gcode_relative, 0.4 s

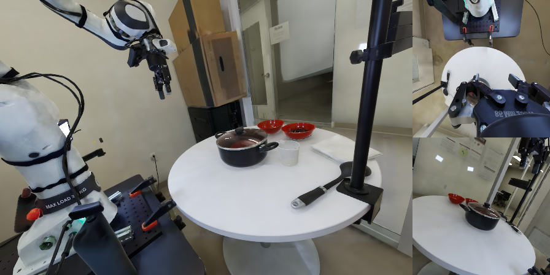R 381 99 386, -15 -17 -97, 1 99 -17, 83. Camera 128 -522 399, 51 80 -33, 77 -59 -23

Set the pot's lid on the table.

G91 G1 X46.4 Y-20.5 Z-31.6 A2.0 B-1.2 C0.0 S83.2
